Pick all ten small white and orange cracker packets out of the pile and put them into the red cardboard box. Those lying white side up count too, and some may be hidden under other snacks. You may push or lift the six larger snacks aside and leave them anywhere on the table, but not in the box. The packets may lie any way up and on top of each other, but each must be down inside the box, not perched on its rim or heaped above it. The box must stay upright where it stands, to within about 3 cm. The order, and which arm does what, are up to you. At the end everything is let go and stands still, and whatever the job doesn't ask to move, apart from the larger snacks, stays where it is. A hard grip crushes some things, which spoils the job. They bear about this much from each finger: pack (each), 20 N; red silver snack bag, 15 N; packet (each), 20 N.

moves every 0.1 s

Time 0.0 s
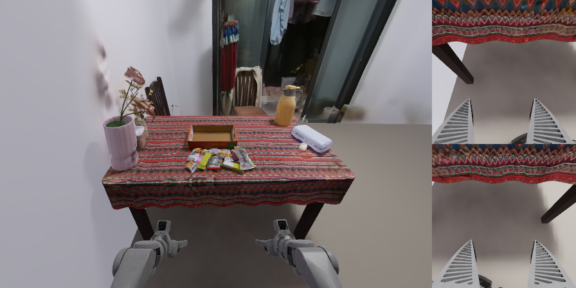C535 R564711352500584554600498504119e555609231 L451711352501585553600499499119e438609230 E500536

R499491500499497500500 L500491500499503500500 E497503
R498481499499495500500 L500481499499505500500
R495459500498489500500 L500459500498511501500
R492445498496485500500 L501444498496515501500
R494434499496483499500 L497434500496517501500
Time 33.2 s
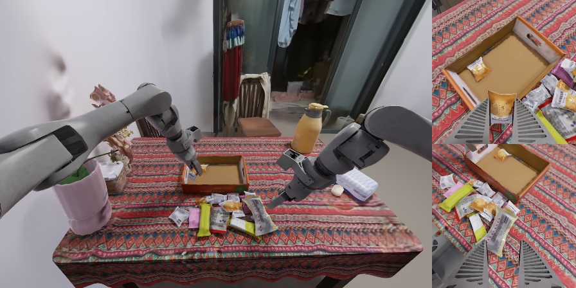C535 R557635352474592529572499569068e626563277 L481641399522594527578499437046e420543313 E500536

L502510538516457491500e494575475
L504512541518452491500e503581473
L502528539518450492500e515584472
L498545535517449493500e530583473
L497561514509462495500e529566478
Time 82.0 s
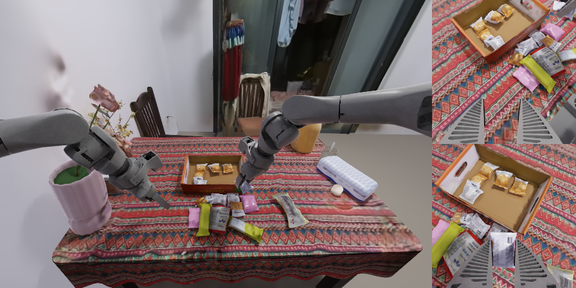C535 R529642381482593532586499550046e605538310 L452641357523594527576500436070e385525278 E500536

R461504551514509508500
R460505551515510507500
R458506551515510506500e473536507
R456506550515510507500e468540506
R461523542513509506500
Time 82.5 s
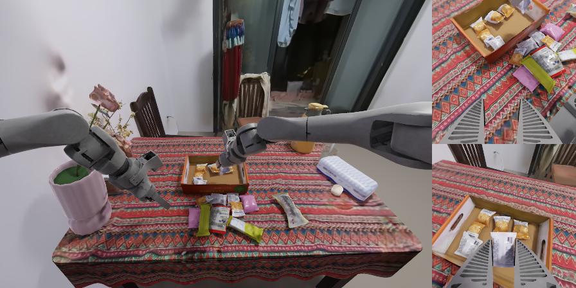C535 R509642409479578559594499535046e593552314 L452641357523594527576500436070e385525278 E500536

R463532539513509505500
R475539522508505503500
R487546505
R497539498
R499529497
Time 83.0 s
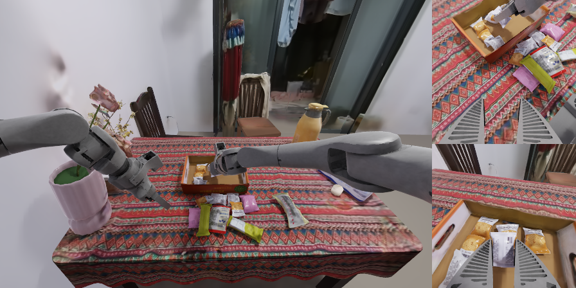C535 R501657418480571567596499529046e580565313 L452641357523594527576500436070e385525278 E500536

R500516497500500500514e495513495
R501509497500500500511e498509496
R501505497499501500506
R502505497
R500503498
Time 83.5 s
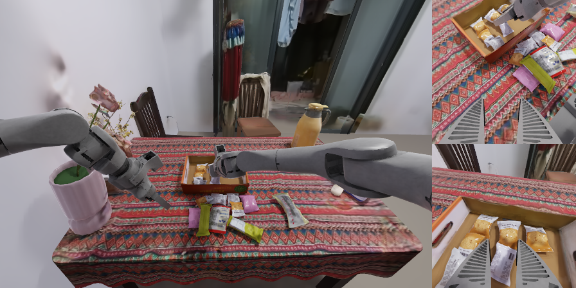C535 R501660418481571568596499528056e579568311 L452641357523594527576500436070e385525278 E500536

R501504498
R501503499
R500502499
hold
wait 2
R500493500
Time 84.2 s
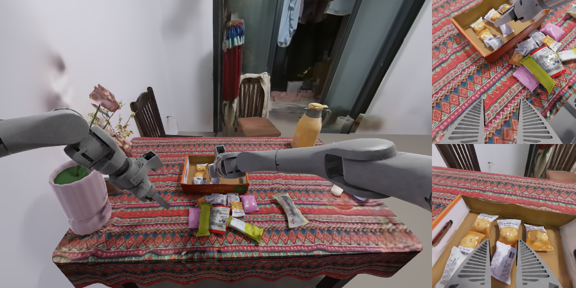C535 R501661417481572567596499528056e580567312 L452641357523594527576500436070e385525278 E500536

R500485500
R500463500500498500500
R501448500500497499500
R504455489497486496500
R506472474493475493500
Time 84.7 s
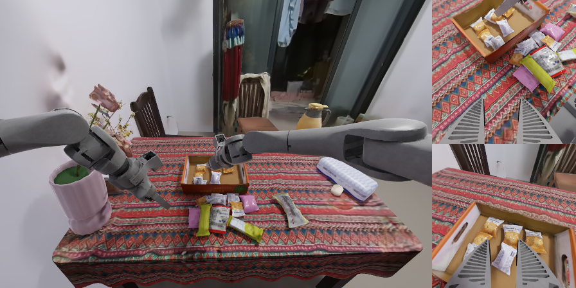C535 R500646411474576560591498541056e586557314 L452641357523594527576500436070e385525278 E500536

R512487468491472490500e520469504
R512493469492471489500e510474504
R509499466492471488500
R511500466494472487500
R508497467496472487500
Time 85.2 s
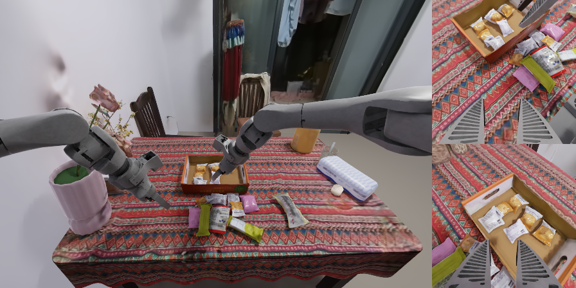C535 R505645393467589532558492581056e590544317 L452641357523594527576500436070e385525278 E500536

R506498466497471487500
R504498467498472487500
R503497468499474487500
R502497478501481491500e495488503
R501497486501487494500e498495501
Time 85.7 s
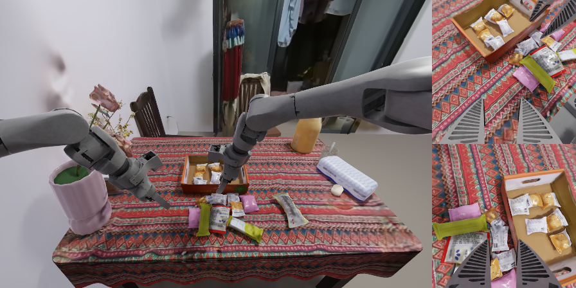C535 R508646379475595518518486597056e587534319 L452641357523594527576500436070e385525278 E500536

R501499493500494497500
R500500498
hold
R500498501
R501498502
R501498502
R500499501
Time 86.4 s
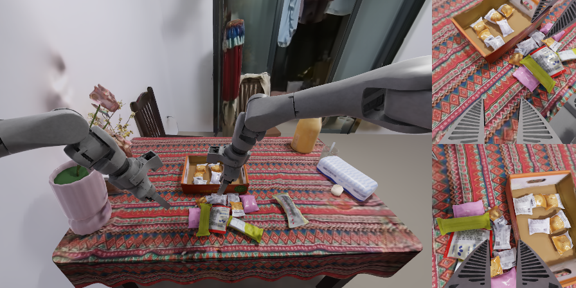C535 R508645378476596517514486598056e587535319 L452641357523594527576500436070e385525278 E500536

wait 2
R500509502500500500495
R500519503500500500495
R501537503
R501549503
R500543499
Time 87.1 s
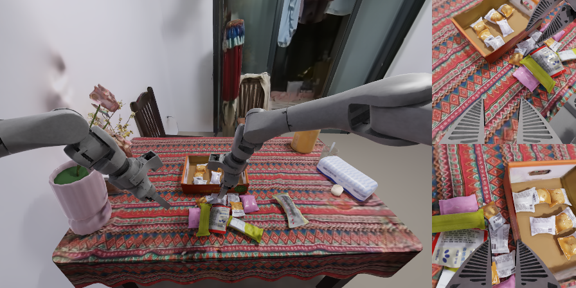C535 R509658380476596518514485598051e585541319 L452641357523594527576500436070e385525278 E500536

R499532496
R499523498e499519497
R500521498e499518496
R500513496
R501507497
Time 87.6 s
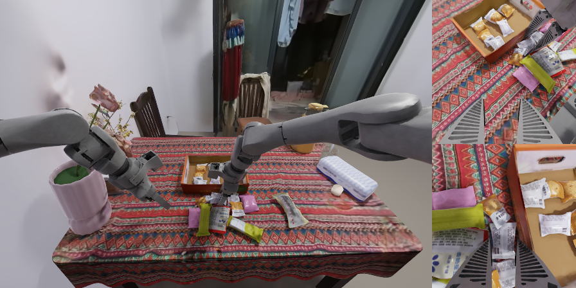C535 R509667380476596517514486598051e583548318 L452641357523594527576500436070e385525278 E500536

R499502499
R499502499
R499501499
R498501499
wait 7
R500502500499499501500
R499503500497499501500
R501503501498500500494
R503503500500500499494
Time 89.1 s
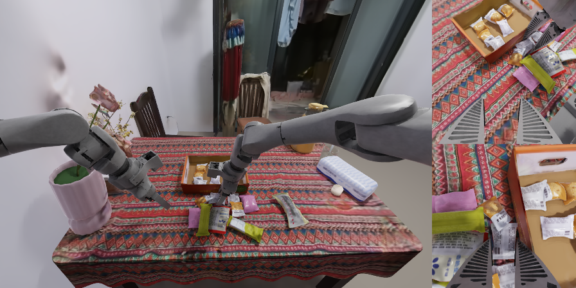C535 R507667380475596515514488598047e582549318 L452641357523594527576500436070e385525278 E500536

R503503499
R504503499
R504503499
R504503499
R503502500
R502501500
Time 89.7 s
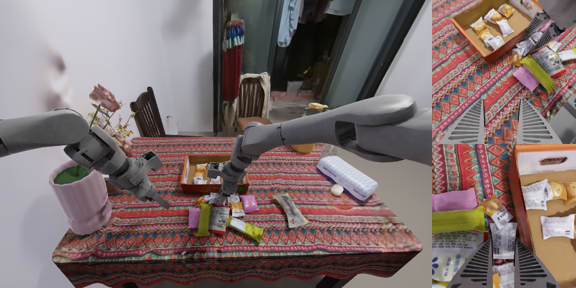C535 R507667380475596515513488598046e583549318 L452641357523594527576500436070e385525278 E500536

R507494499
R511487498
R515472499499504500500
R515460501499509501500
R507450508498520501500
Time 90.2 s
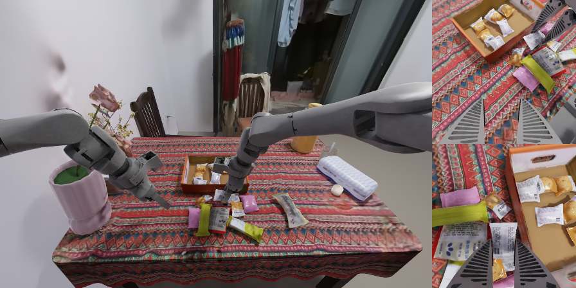C535 R513657378477596515523491597046e588543318 L452641357523594527576500436070e385525278 E500536

R501447511497528502500
R499460509498523501500e494499503
R502475506498515500500e495500502
R501491499498507500500
R498495501
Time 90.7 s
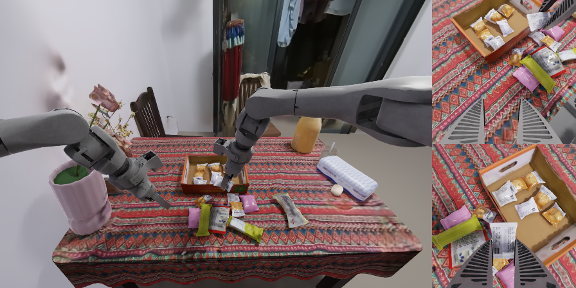C535 R514644380481596518549494587046e586541319 L452641357523594527576500436070e385525278 E500536

R497497501
R496497500
R496497500
R496497500
R497498500
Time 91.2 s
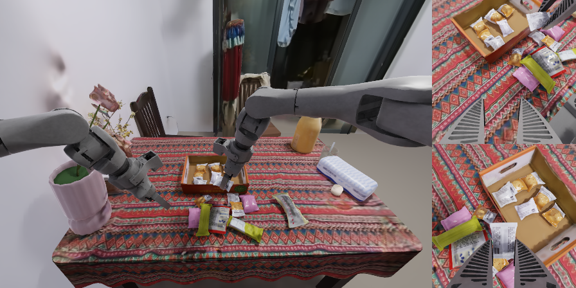C535 R514643380480596518549494587046e586541319 L452641357523594527576500436070e385525278 E500536

R498498500
hold
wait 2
R501500505501504502500
R502500510502508504500
R506502520504516508500
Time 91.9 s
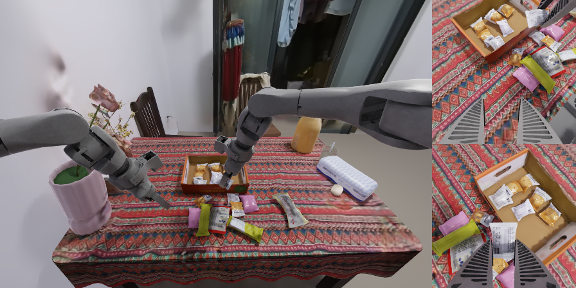C535 R513642383478595522557494582046e588544318 L452641357523594527576500436070e385525278 E500536

R508502528507523510500
R513505532509527511500
R513506532510529511500
R513506533511530510500
R512506533512530509500
